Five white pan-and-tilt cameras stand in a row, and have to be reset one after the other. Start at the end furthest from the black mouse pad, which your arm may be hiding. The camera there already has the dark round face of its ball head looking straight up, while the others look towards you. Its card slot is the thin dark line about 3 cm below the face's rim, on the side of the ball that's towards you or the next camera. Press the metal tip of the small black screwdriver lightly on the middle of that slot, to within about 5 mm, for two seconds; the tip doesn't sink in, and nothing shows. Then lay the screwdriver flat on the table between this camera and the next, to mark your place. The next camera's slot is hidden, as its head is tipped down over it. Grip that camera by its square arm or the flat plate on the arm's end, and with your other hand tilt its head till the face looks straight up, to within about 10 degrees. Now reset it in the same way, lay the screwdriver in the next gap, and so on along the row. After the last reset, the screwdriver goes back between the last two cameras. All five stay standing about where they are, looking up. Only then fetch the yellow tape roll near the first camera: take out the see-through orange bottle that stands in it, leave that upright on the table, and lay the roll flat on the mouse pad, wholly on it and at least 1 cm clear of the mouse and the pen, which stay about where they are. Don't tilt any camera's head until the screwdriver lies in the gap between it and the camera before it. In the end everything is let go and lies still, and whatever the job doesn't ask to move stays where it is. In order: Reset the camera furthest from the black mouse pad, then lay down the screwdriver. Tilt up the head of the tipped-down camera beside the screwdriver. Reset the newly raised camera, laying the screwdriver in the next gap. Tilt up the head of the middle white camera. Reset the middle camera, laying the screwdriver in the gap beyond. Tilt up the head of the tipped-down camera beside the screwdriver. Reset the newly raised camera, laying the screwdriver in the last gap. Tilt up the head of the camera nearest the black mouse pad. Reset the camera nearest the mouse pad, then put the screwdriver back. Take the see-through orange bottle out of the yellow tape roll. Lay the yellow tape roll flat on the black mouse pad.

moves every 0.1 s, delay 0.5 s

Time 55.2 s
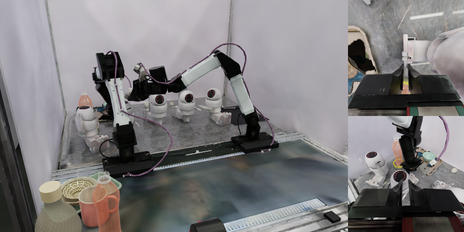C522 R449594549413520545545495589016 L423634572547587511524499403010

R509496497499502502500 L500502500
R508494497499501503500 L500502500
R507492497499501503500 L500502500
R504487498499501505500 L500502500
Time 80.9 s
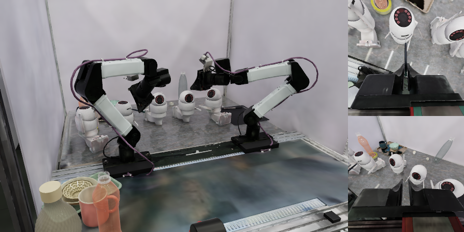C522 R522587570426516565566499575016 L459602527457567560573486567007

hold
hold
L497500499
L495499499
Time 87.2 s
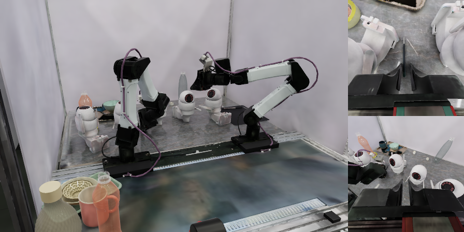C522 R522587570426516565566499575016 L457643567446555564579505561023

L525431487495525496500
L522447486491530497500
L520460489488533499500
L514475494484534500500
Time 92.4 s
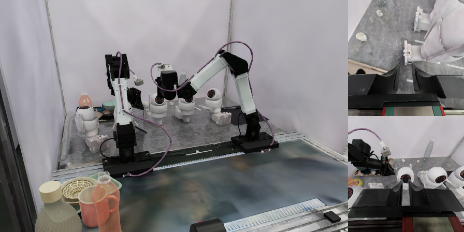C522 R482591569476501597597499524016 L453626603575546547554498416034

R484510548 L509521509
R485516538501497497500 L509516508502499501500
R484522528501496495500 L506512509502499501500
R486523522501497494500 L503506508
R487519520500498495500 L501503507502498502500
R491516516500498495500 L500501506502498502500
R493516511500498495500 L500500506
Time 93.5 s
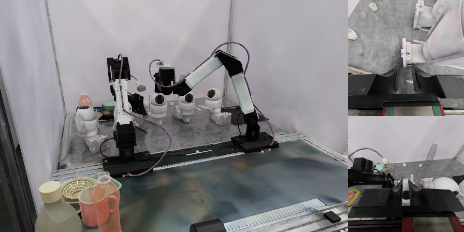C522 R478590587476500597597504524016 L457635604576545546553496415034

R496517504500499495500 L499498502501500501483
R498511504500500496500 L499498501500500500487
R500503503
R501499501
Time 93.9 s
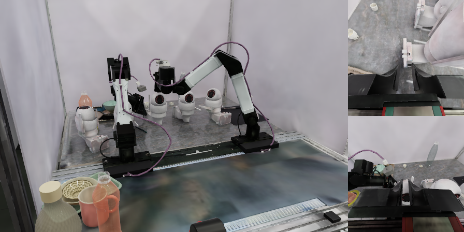C522 R477590588475500597597504525016 L457635605576546547554498416034

hold
L499498500500500500492
L499498500500500500492
L500498500500500500495
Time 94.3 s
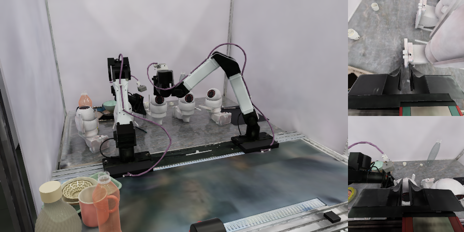C522 R476595589474501597597499526016 L457635605575546548554498416017

L499498501
L499498501
hold
L499498501500500500494
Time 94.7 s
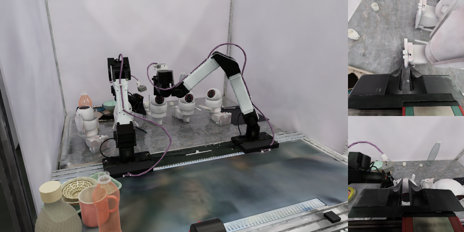C522 R476595589474501597597499526016 L457635605575546547554498416011

L499498501500500500494
L499498501501500500495
hold
hold
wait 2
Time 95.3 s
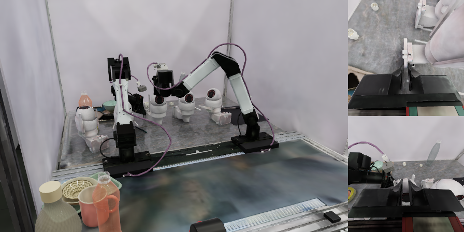C522 R476594589474501597597499526016 L457635605575546548554499416010

hold
hold
hold
hold
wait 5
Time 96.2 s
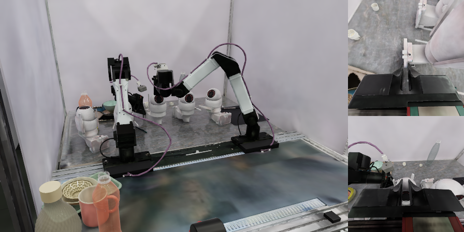C522 R476594589475501597597499525016 L457635606575546548554499416010

hold
R500506502 L501501500500500499490
R499513504500499499500 L501502500
R501527504499499494500 L501502500
R503540503498499488500 L501502500
R503538503498499488500 L501502500
R504532502499499489500 L501502500
R503532508498499489500 L501502500
R501532514498499490500 L501502500
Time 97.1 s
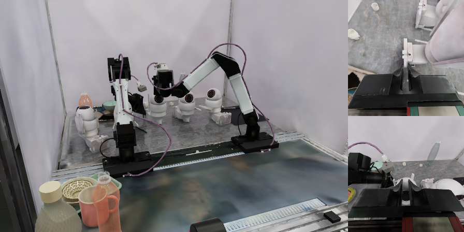C522 R476595589475501597597499525016 L457635606575546548554498416010

R500533520498499490500 L501502499
R499533525498500490500 L501502500
R499533527498499489500 L501502500
R499534526497499489500
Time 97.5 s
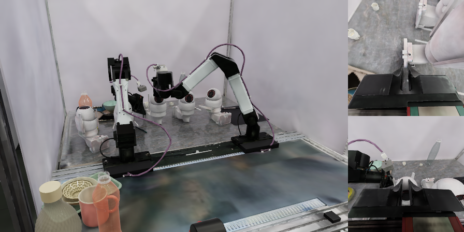C522 R476596589475501597597498525016 L457635606575546548554499416010

R499536525497499488500
R499537525497499488500
R499537524497499487500
R499537523496498487500
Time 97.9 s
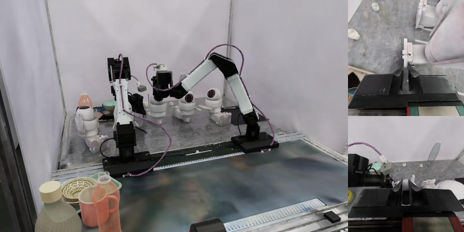C522 R475595595476500597597501524016 L457635606575546548555499416010

R499536516496498488500
R501533509496498488500 L500502499
R502531504497499489500
R502531502497499489500 L501502499
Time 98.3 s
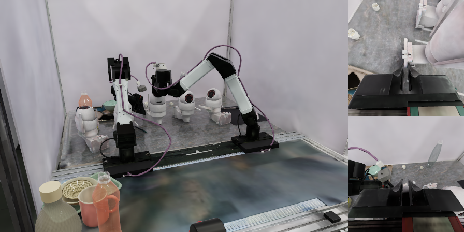C522 R474596601477500597597501523016 L457635606575546548555499416010

R502530502497499490500 L501502499
R503531502497499489500
R503530502497499490500
R503529502497499490500
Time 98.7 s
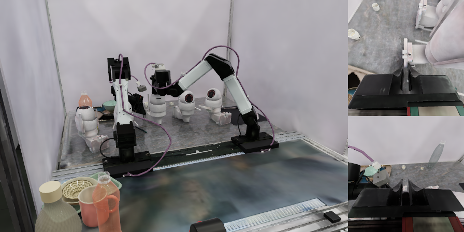C522 R473597604476501597597499524016 L457635606575546548555499416010

R501520501498499493500
R499510500499498497500
R499502500499498498500
R498494499500498499500
R498487499
R498479499500498500500
R495477482498494502500
R493475464497490504500
R483477447493483506500
R473480435490476508500
R467496436486473507510
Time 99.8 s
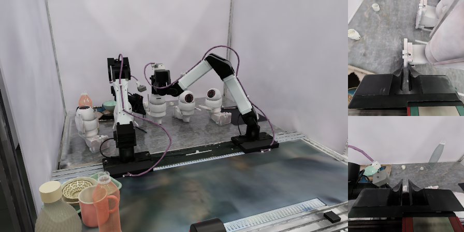C522 R472597604476502597597497524016 L457635606575545548555499416010

R466512444482473504510
R470528457481477499514
R473535465480480497507
R478539471481485495508
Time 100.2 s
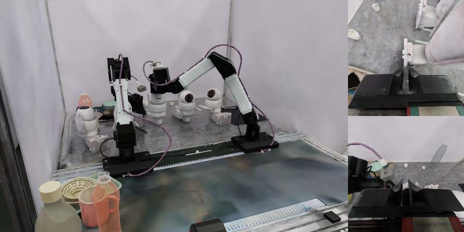C522 R466594591462508592592500539017 L457635606575545548555499416010

R483550474482487492500
R492557472484489488500
R499558471487490487500
R502550469490491489500
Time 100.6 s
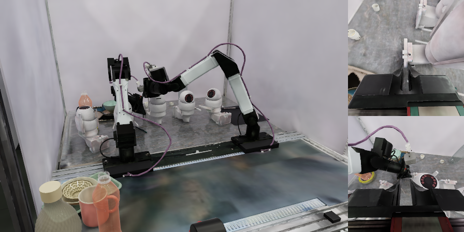C522 R459601580445522581583504555031 L457635606575545548555499416010

R502545466493491492500
R502546469495493494500
R504551475497494494500
R502547485498497497500
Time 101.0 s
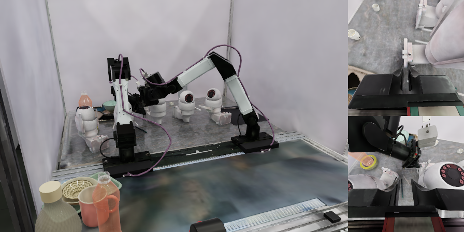C522 R458619573442543570578502563035 L457635606575545548555499416010

R499537493
R495525497
R492517498499499504500
R493514499499499504500
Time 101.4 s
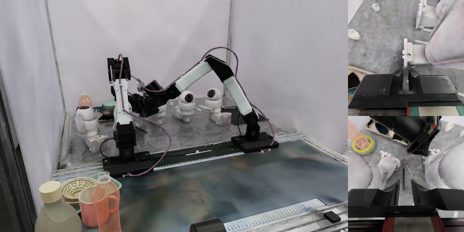C522 R458630566442550564573498568035 L457635606575545548555499416010

R494513499499499503500
R494510499499499503500
R493508498499499504500
R495507498499499503500
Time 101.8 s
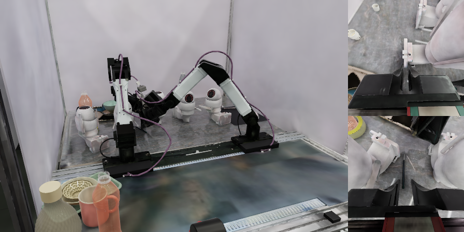C522 R458641565443553563573496568035 L457635606575545548555499416010

R496507498
R498507497
R499507497
R499506497
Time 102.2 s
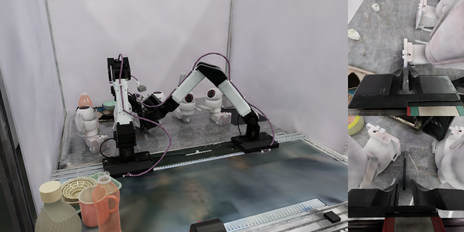C522 R457644565442552563572497569035 L457635606575545548555499416010

R499507497
R500506498
R501506498
R502506498
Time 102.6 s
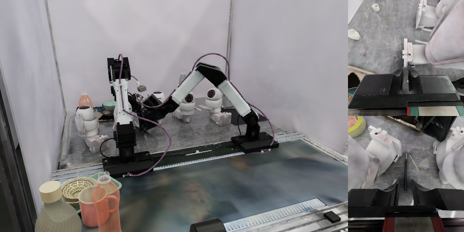C522 R457644565442552563572498569035 L457635606575545548555499416010

R503506498
R503506498
R503506499500500498465
R502505499500500498465
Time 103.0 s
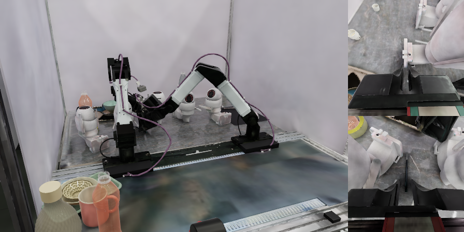C522 R456644565441551563572499569035 L457635606575545548555499416010

R505498499500500498478
R506490499499500498494
R509483499499500498494
R510476498499500498494
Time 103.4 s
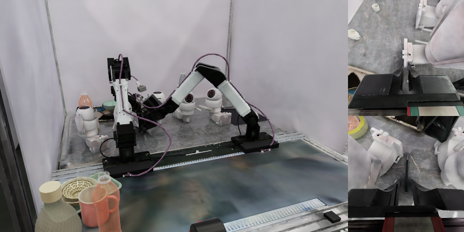C522 R456644565440550562572500569023 L457635606575545548554499416010

R525471497496504493494
R540468497494508489494
R546461499492514488494
R546454501492518490494
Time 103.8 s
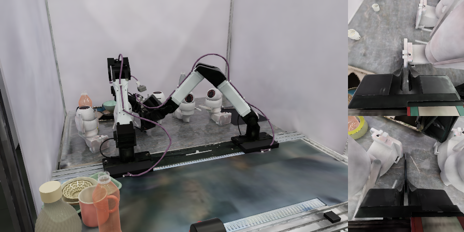C522 R456644565441550563572499569007 L457635606575545548554499416010

R535438495496520497493
R524421489500520504494
R518407481505518510494
R516399473507515514494
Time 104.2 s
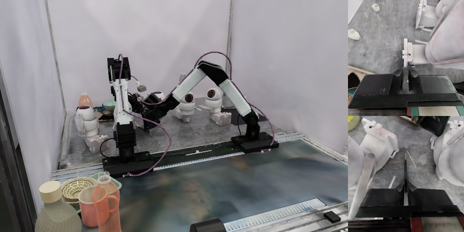C522 R466643563452563561576494565007 L457635606575545548554499416010

R523402477507513514494
R532410485506513512494
R536424501506514508494
R536434510505514506494
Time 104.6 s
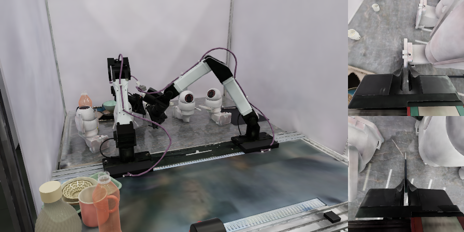C522 R473635560465569564583492554007 L457635606575545548554499416010

R530445516505512505494
R527452518505510505494
R520456521506508506494
R514458524506508507494
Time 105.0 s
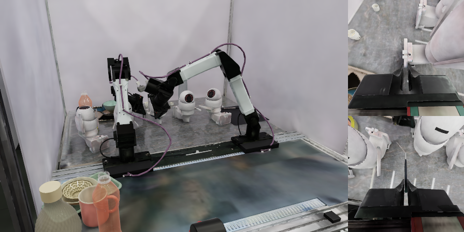C522 R480615549467566567588496547007 L457635606575545548554499416010

R509460521506506508494
R506462517506505508494
R504462513506504509494
R503462511506503509494
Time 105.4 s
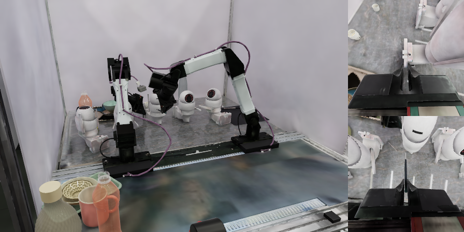C522 R486612551473567569591494542007 L457635606575545548554499416010

R502462511506503509494
R503462511506503509494
R502465510506503508494
R501472508505502507494
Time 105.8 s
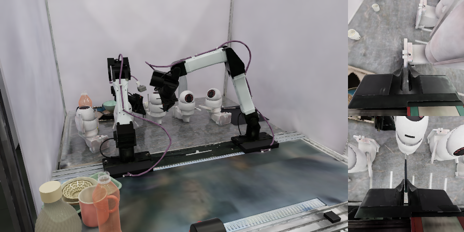C522 R487611553475568569592493539007 L457635606575545548554499416010

R499484506503502504494
R500498503
R499505501
R499507499
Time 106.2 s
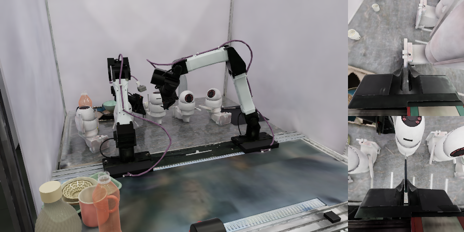C522 R488606554473565571592496538007 L457635606575545548554499416010

R499507498
R499507498
R499506498
R499506498
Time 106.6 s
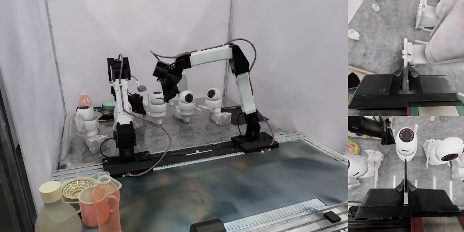C522 R488600556472561574593499536007 L457635606575545548554499416010

R499506498
R499506499
R499504499
R499501498
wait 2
R498501500
R497502502
